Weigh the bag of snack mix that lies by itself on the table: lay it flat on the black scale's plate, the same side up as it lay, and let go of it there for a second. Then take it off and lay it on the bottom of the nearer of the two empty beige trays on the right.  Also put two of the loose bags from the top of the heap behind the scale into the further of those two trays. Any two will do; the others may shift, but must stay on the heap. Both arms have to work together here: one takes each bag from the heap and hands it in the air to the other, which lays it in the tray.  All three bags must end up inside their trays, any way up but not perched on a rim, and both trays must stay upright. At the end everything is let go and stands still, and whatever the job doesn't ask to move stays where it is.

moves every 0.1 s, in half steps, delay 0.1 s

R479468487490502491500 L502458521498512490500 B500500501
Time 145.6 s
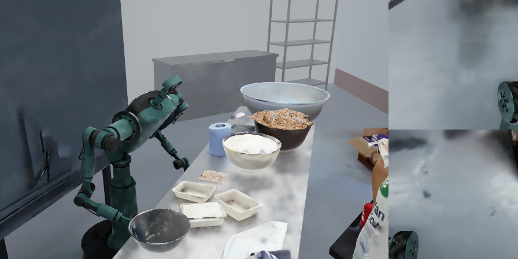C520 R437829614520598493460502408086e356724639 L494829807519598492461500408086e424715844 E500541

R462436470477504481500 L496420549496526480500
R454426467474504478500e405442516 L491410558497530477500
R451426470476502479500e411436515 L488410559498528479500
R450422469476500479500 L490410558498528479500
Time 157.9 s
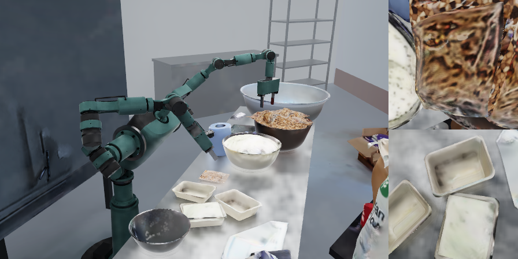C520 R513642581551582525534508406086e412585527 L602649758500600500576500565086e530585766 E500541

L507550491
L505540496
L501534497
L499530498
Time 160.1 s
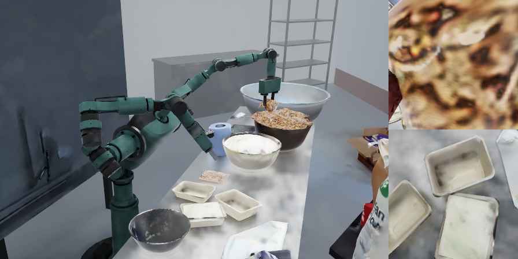C520 R513642581551582525534508406086e413585527 L603641757500600500575500566059e531587764 E500541

hold
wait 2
R507502517515502505500 L473498461485494506490
R515504533527502508500 L446494421473488513490
R519506535532502509500 L439490410469488515490
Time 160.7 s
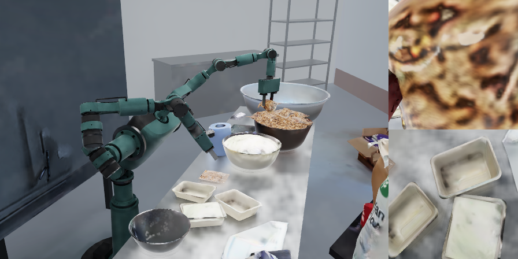C520 R515642584548581533532518407086e415586525 L598642749495599490572510569059e530585764 E500541

R518504538532502509500 L440494412469490515490
R517504536530502509500e524510496 L446496416471488514490
R517504536530502509500e523508499 L447496418471488514490
R517504536530502509500 L447498418469488513490
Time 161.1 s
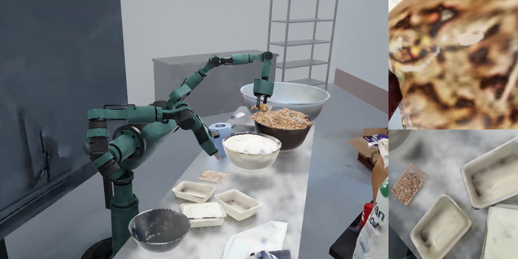C520 R518643592544574551529542414086e421591522 L585641730485593467563534570059e523580765 E500541

R518504538532502509500 L446502421469488515490
R519504535532504509500 L446502423472488516490
R519504535532502509500e527518493 L448502420469488515490
R517504536530502509500e527516498 L448502422469488515490
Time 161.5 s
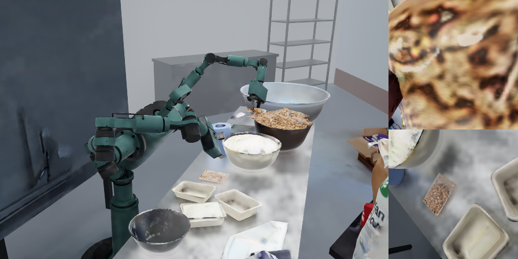C520 R523643600541563567524563426086e427596519 L573642712480581446551556565059e517577768 E500541

R517502536531504511500 L450502421471488514490
R518504538530502509500 L448502422469488515490
R517506536530502509500 L447502424470488517490
R517504536532502509500 L451502423470488517490
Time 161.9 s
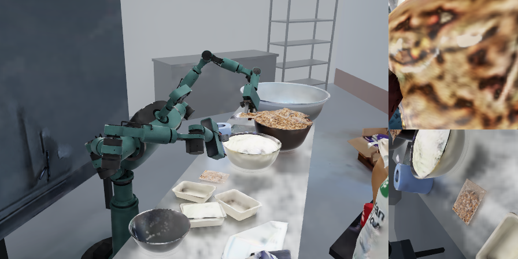C520 R526644608538549578517579442086e434602517 L562643695477564427538575554059e513575772 E500541

R520504537532502509500e531528496 L450502421469488515490
R520504537532502509500e533524502 L451502423471488514490
R518502538531502511500 L448500422470486517490
R517504536531502511500 L448502422470486517490
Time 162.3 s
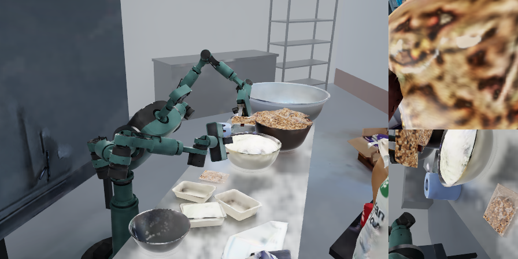C520 R531644616537532587511592462086e441611515 L551643678479543412524589538059e514576775 E500541

R517504536532502509500 L449504424470488517490
R517504536532502509500e537546500 L451502423470488517490
R517504536531502511500e535540505 L454504424471486518490
R519502542531502511500 L451506423471488518490
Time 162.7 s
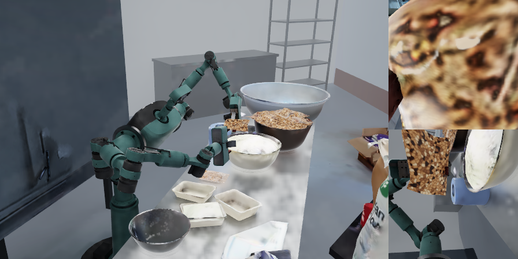C520 R535644624537513592505599484086e450623514 L541643661484519403511598518059e521579773 E500541

R518502544530502509500 L452508425471488518490
R512506545521502509500e537540515 L459506422478490515490
R507502545512500504500e532512521 L467508419486492512490
R506500541505500502500 L479504428492496506460
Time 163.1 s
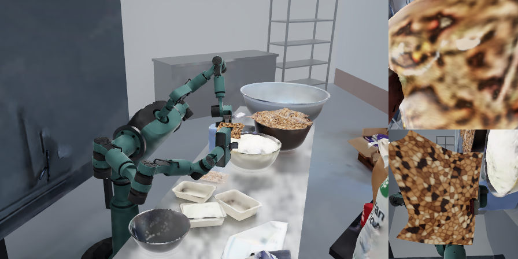C520 R538645634538500593500600500086e457632517 L532644644491501400501600501055e530584760 E500541

R504500537 L489504437499500503460
R500500522e512490514 L496502465500502500460
R500500504e503484507 L499502492501500502460
hold
